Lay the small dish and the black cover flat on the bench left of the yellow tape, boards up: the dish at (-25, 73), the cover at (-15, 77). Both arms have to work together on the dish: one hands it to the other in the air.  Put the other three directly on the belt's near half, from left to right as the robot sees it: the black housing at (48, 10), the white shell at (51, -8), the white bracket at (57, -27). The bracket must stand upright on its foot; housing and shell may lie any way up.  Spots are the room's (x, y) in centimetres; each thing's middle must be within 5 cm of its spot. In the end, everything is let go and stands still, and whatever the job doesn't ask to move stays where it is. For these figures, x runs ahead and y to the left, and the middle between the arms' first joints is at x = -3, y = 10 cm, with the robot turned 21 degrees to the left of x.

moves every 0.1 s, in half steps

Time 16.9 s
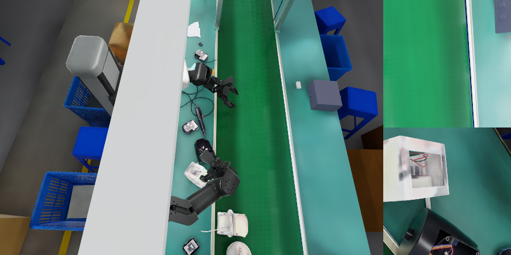C567 R526794306472593524564500577093e482697248 L588810423579558480476499403092e456769450

R481510512500494500500
R480510513501494502500
R484508509500494503500
R488506507
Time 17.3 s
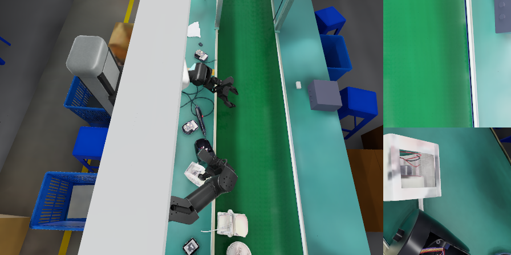C567 R523796308471593523561500579093e482697248 L588810423579558480476499403092e456769450

R489506506500496500500
R488506504
R488506504501496502500
R491506504
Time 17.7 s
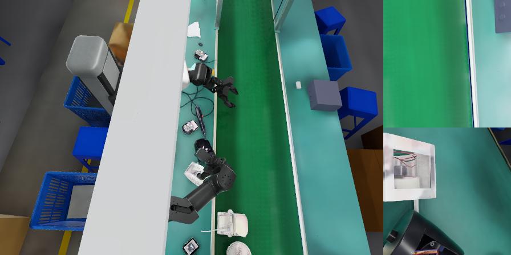C567 R521796309471593522559499581093e482698248 L588810423579558480476499403092e456769450

R492506503498498501500
R496504501
R497502500
hold
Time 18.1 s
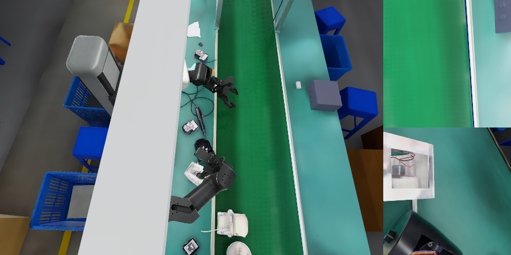C567 R520797310470593522559499581093e482698248 L588810423579558480476499403092e456769450

hold
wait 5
R494514505500498500460
R487526510500498500460
R480542513500498500460
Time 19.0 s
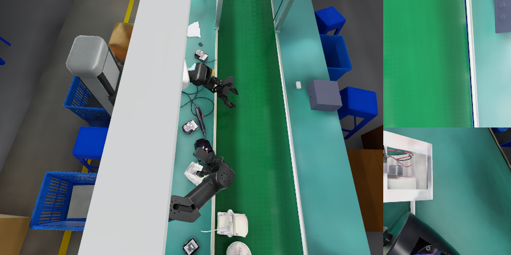C567 R519799310470593521558500582070e483698249 L588810423579558480476499403092e456769450

R478548514500498500473
R483532511501498502487
R486528508501500502494
R490532507
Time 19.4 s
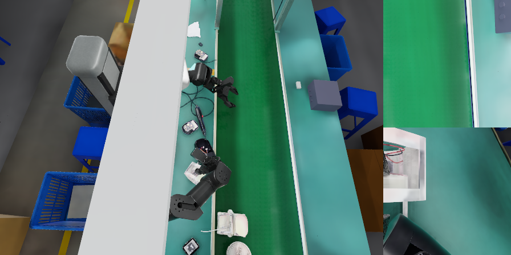C567 R516808313470593521557500582043e485701250 L588810423579558480476499403092e456769450

R488532507
R495516504
R497514502
R498516504
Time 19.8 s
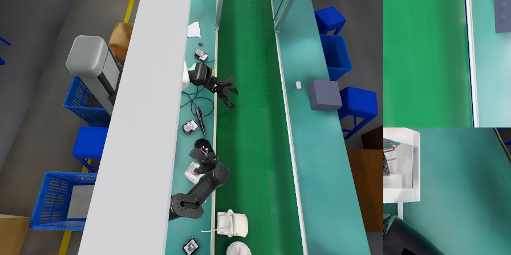C567 R514812314469593521557500582043e486702250 L588810423579558480476499403092e456769450

R495516504
R497510502
R498508501
R498510501
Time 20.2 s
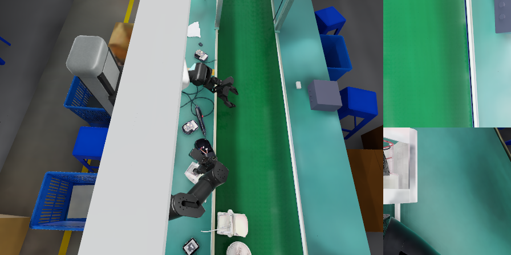C567 R513814314469593521557500582043e487703251 L588810423579558480476499403092e456769450

R498512501
R500506503
R500506503
R500508503
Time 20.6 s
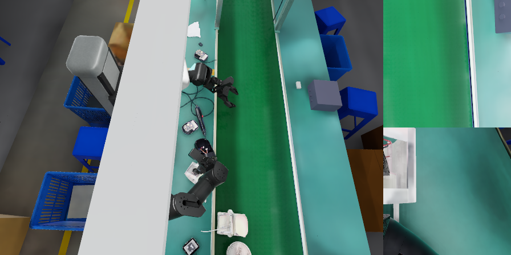C567 R513815315469593521557500582043e488703251 L588810423579558480476499403092e456769450

R498506501
hold
hold
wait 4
R502500499500500500460
